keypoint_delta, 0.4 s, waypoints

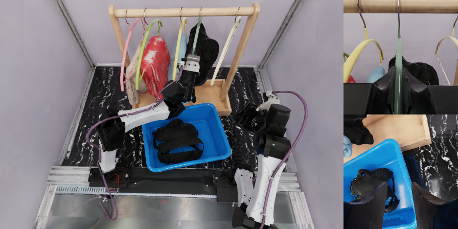R 281 687 384, -12 52 85, 92 39 -11, 40. L 77 511 580, 20 -51 83, 98 3 -22, 11. Camera 972, -1 87 50, 100 1 0

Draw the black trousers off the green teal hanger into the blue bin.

R500500500499501500499500500 L499491493488495500510496495
